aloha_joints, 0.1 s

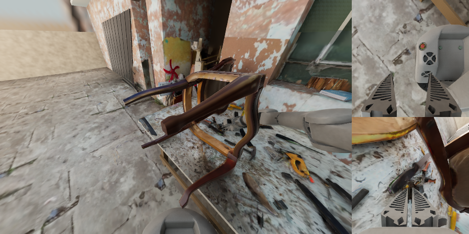R joints 26 -47 -114 -46 23 11 24, 747 -386 28, 58 16 -80, 81 -6 58, 11. L joints 111 8 -11 -115 -4 49 -11, -2 331 -242, 9 0 -100, 0 -100 0, 119. Base. Camera 53 25 653, 81 0 -58, -1 -100 0
[1.936, 0.136, -0.197, -2.002, -0.061, 0.863, -0.188, 0.99, 0.449, -0.820, -1.990, -0.797, 0.401, 0.195, 0.418, 0.10, 0.000, 0.000, 0.000]

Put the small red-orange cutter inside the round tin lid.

[1.936, 0.136, -0.197, -2.002, -0.061, 0.863, -0.188, 0.99, 0.492, -0.875, -2.004, -0.902, 0.397, 0.144, 0.427, 0.10, 0.000, 0.000, 0.000]
